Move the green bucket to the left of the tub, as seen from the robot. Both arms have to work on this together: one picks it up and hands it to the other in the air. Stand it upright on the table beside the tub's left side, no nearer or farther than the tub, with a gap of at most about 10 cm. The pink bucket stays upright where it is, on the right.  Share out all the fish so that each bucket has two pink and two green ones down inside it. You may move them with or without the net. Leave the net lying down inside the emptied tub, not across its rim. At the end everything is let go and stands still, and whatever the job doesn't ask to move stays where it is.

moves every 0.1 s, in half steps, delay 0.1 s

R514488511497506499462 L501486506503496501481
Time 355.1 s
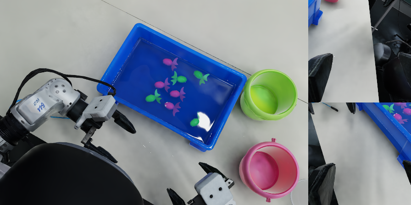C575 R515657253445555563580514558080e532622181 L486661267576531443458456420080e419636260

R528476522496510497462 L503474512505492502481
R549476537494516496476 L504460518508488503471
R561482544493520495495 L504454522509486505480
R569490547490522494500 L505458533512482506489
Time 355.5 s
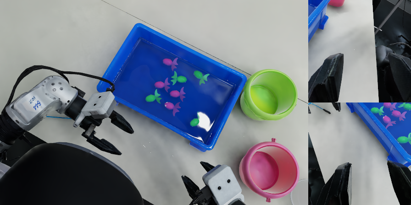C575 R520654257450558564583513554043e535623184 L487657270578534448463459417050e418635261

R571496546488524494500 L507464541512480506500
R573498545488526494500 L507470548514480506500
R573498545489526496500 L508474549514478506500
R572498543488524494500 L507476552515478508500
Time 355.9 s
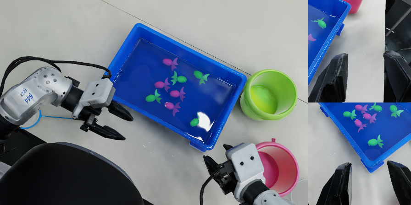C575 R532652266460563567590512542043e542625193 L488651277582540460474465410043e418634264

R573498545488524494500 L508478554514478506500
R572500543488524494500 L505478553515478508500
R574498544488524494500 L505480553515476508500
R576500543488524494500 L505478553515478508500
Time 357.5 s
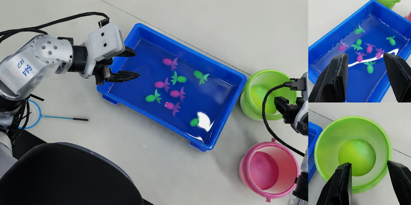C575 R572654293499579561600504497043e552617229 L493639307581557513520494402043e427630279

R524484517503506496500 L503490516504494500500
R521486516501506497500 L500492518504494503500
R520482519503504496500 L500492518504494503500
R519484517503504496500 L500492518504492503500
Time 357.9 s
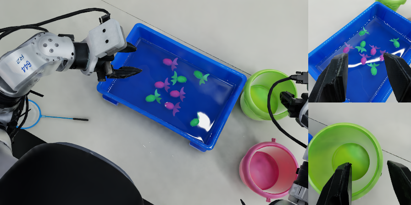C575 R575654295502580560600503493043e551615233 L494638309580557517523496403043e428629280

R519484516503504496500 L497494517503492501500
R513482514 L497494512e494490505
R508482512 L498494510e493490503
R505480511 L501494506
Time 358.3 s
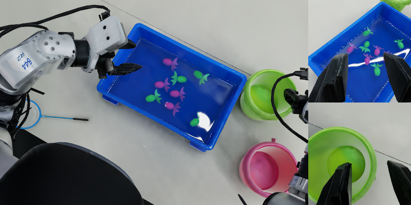C575 R577655296504581559600502491043e550614236 L494637311579558520526497403043e428628281

R503478512 L501496506
R503478512 L499494507
R503480512 L499494507
R503484507 L498496505
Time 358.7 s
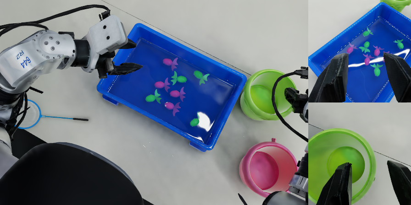C575 R578654297504580560600502491043e550613236 L494637311579558519526497403043e428627281

R502492504 L498496505
R501494502 L500496504
R501494502
R501496502
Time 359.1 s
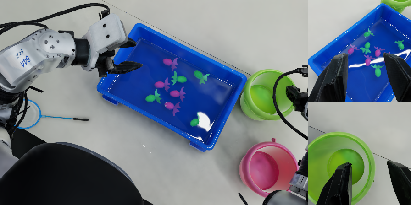C575 R578653298504580560600501491043e550613237 L494637311579557520526497403043e428627281

hold
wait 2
R507516505500508500500
R512534512500516500500
R517550512499516498500
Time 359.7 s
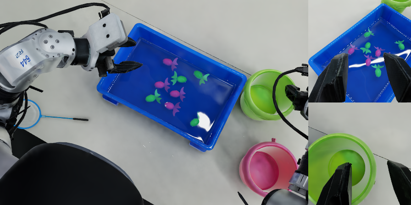C575 R578654298505579561599502490043e550613237 L494637311579557520526497404043e428627282

R511556508499512498500
R512552501498508496500
R505546502
R507538497
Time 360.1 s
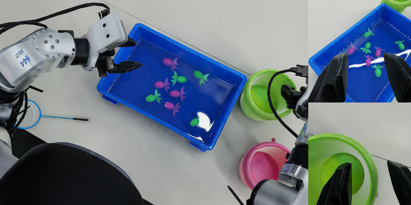C575 R579662300508579560599502483043e547615241 L494637311579557520526497404043e428627282

R505526497
R503512501501500497460
R500508500499500498460
R498506501499500498472
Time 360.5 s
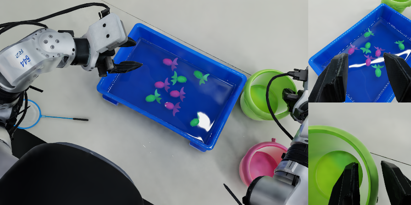C575 R580666300509579560598502482022e546616242 L494637311579557520526497404043e428627282

R497508499497500499486
R497508499499500498486
R497508499497500499487
R496482500
R497456499
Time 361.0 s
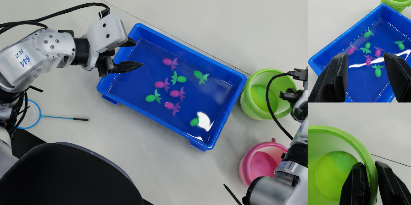C575 R580666300510579560598501482015e546616242 L494637311579557520526497404043e428627282

R496432500
R498420501
R495416504
R493416503
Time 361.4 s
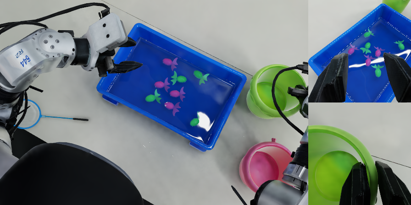C575 R581655299512580558598499481015e549613240 L494637311579557520526497404043e428627282

R496418500
R493420499
R495450498
R498478496
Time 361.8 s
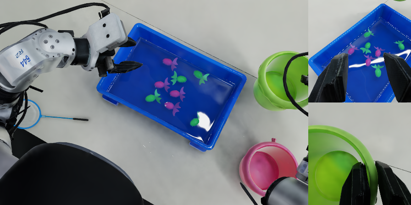C575 R580641300512580559598500481015e550606241 L494637311579557520526497404043e428627282

R497496499
R500494500
R500492500
R500492500
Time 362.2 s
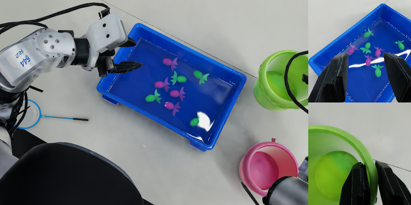C575 R580640300511580559598500482015e550605241 L494637311579557520526497404043e428627282

R500494500
hold
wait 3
R480498510 L504498505501500502500
R459500517 L510494511500500504500
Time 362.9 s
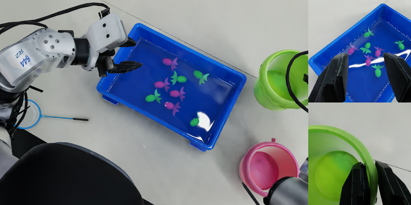C575 R579639300510580559598501482015e550605241 L494636312579557520526498404043e428627282

R443500525502500499490 L515492517497500508500
R431504527 L517496521496500511500
R426500527 L517498521494498512500
R428498526500500500490 L515498522494498512500
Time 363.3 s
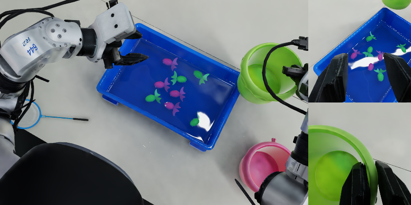C575 R569639304510580559599500483015e548609244 L497634315578560520526499403043e432623286

R431500522 L516496524494498512500e516462524
R428502521 L518496523496498511500e515460522
R430498520 L518496520495500509500
R421500520501498502490 L522496518495500509500
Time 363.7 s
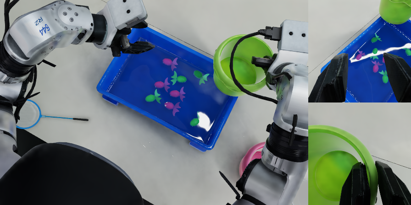C575 R557640309511580559599499483015e543613248 L500632319573565520527499404043e436617291

R411500523502494504490 L519494522495498509500
R412500520500496504490 L518494524495498509500
R417500517 L517496527495498509500
R413500517 L519496526497498508500
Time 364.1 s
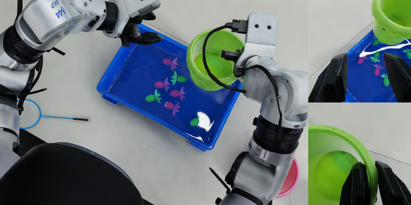C575 R543640312510580559599499485015e539614252 L504630323570569518527498404043e440611293

R447498510 L515498517
R454498506501498502490 L512500516500500504500e509474505
R457498507e486506507 L514496515500500504500e509472505
R446500508e484504508 L514494515
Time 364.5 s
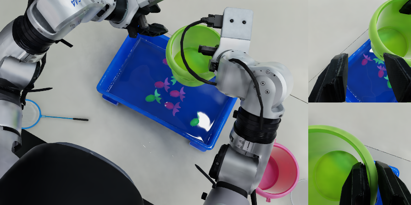C575 R533639314509580560599499485015e533616255 L506630326567572518528499404043e444607295

R462502505 L509500509
R467502505 L510498506
R466504503 L512494506
R466504503e498498501 L512492507500502500500
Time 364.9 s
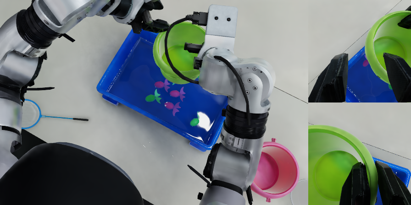C575 R528639316509579560599499486015e531617256 L508630328566573518528497404043e445604295

R472502502e504496500 L509494509
R474502501 L509494509
R469502504 L508494507503500501500
R472502502 L510492506
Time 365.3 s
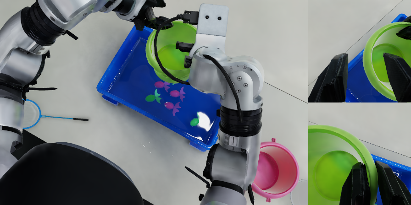C575 R524639316509579560599499485015e531617256 L509630329566574517528497404043e447603296

R475500503 L508492507
R481500502 L506494504
R487500500 L505492502
R490502498 L504492500
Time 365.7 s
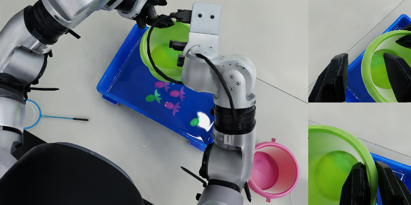C575 R522639317509579560599499486015e530617256 L509630330565574517529497404043e448602296

R490502498 L504492500
R491502500 L504492500
R490502498 L504494500
R493502499 L503496501
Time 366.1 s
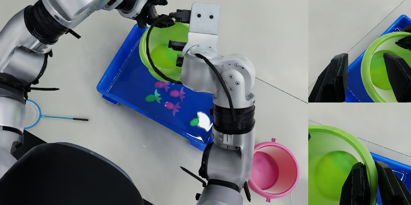C575 R521639317509579560599499486015e529617257 L509630330565574518528498404043e448602296

R496502500 L503496501
hold
hold
hold
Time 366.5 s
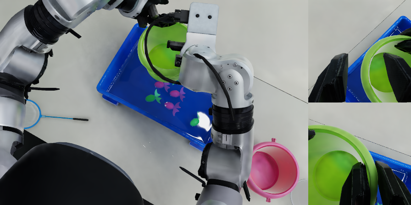C575 R521639317509579560599500486015e529617257 L510629330566573518528498404043e448602296

hold
L502520499
L502534499
L503540496
L502524499
L502520499
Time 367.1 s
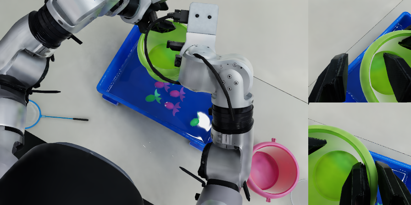C575 R521639317509579560599500486014e529617257 L510634329565574517528498404043e448605295

L500518500
L500522500
L500518500
L500518500
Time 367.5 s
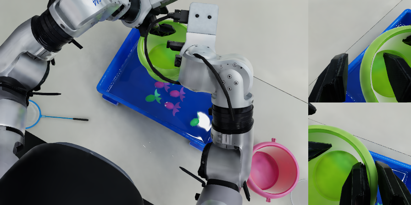C575 R521639317509580560599500486014e529617257 L510637329566573517528498404043e447608295

L500514500
L500514500
L500514500
L497512499499500503460
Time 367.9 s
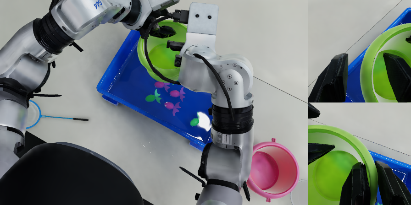C575 R521639317509580560599500486014e529617257 L510639329566573518528498404043e447609295

L499508498499500503460
L497506499499500503471
L495506507503496501482
L495506507503496501482
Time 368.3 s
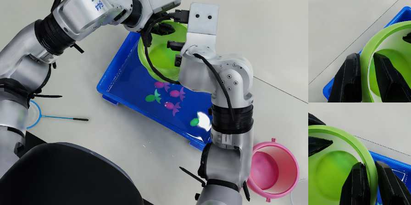C575 R521639317509580560599499486015e529617257 L511640328566573515526497403019e447609295

L495504507503496501482
L495502507
L495504507
L495502507
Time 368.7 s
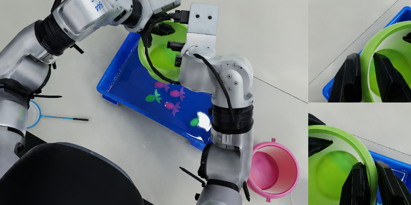C575 R521639316509580560599499486015e529617257 L511640328567573515526497403019e447610295

L495502507
L495502507
L495502507
L495502507
L494502505
R500498500500498500523 L494502505
R500498500500498500523 L494502505
R497498499500498500516 L498502501498500501484
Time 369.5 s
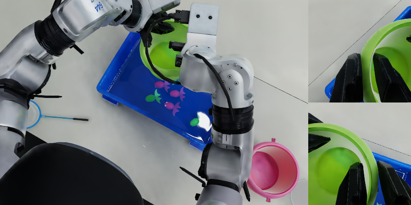C575 R521639317509580560599499486026e529617257 L510641330565573519529499404016e447610294

L507498488495506498486
L507498492497504499486
L507496492499504498486
L506496495
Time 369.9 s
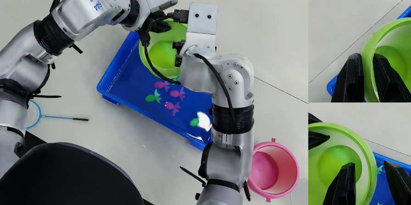C575 R520639317508579560599500487035e529617257 L509641330565574518529498404015e447610294

R502486499 L505496496
R502470499 L504498498
R500444500
R500428500
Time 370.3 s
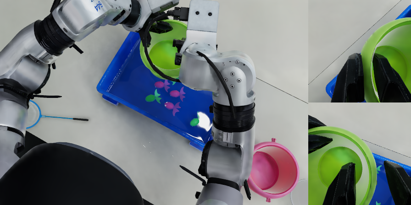C575 R521635317509579560599499487035e529615258 L510641329565574518528498404015e447610295

R498450501502502504500 L481500507500498500490
R497482504502506504500 L462500514500496500490
R493500508504510505500 L443500521500494500490
R492500511508514503500e501508497 L436500524500494500490
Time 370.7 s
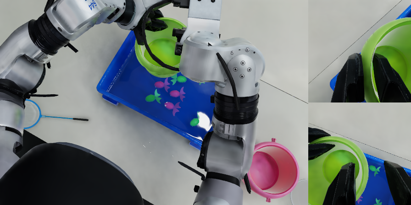C575 R519627317508579561599501487035e528611260 L506641331565574519530499405015e444609294

R496516511508514503505e503518492 L433498523499494498490
R494530510507510501505 L433498521499494498490
R492546511507510501505 L430496520499494498490
R491550513509510500500 L428496521499492498490
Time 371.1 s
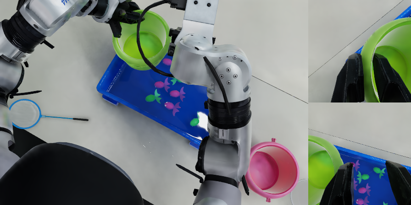C575 R518631318511577563598503479040e527614258 L494641336564574522534499406015e436608293

R492554515512510501500 L427498519499492498490
R494552514512512501500 L430500516499492498490
R492552515511512499500 L428498517501492497490
R492552515511510499500 L426498518499492498490
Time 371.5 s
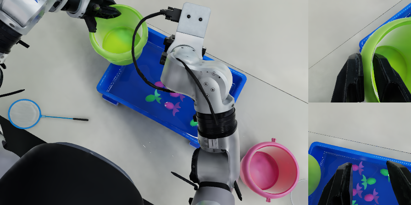C575 R516642320514574565596506473041e526622255 L481641339563574524538498407015e428607290

R492552515511510499506 L423498519502492499490
R492552515512510501506 L425500518502492499490
R492552515512512501505 L427516515500490500490
R492556515511510499500 L432528515500490500490
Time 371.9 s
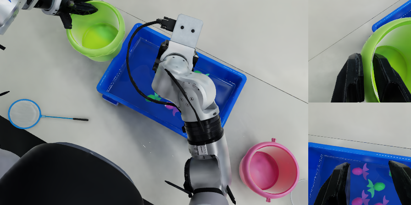C575 R514652322517571568594508468047e523627253 L469642341562574527541498409015e422606287

R495552513511510499500 L442540512500492500490
R493544512509508500500 L450538511502492499490
R496536511508506498500 L460532510503494501490
R497522508505504497500 L474520506
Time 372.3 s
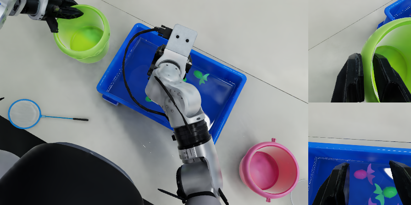C575 R513661323520569570592511462048e520630251 L461648342562573528544497410015e420608285

R498518505505502497500 L477518507503496501490
R495518504504502498500 L475522503
R495520504 L475522503500494500490
R497518504504502498500 L478516504
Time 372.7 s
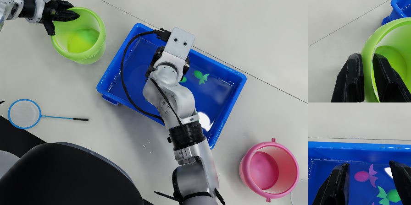C575 R513664324522567570591512460048e519631250 L458651343562573530545498411015e419610284

R497516504 L479516503
R495514504504500500500 L479516503
R495514504 L478518500
R495512503504500498500 L479516499
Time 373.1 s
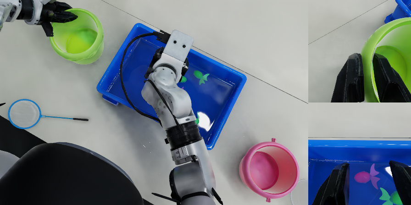C575 R512667325523567571590513459048e518632250 L456653344562572531546498411015e419611284

R496508502 L484512499
R496504502 L487508502
L488506499
R496500502 L487506500497496504490
